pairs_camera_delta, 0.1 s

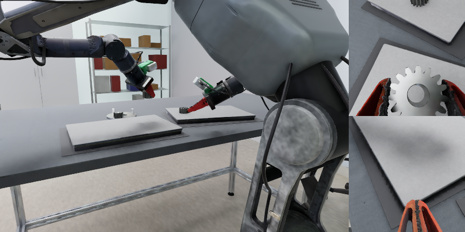R 60 -20 810, -87 47 13, 2 -23 97, 0. L -100 -84 869, 38 54 75, 75 30 -59, 42. Camera 254, 0 -97 -23

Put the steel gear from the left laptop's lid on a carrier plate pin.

R: position x=+0 y=+0 z=+0 | L: position x=+1 y=-4 z=+0 rotation rx=+1.0 ry=+0.3 rz=-0.2 grip=-14
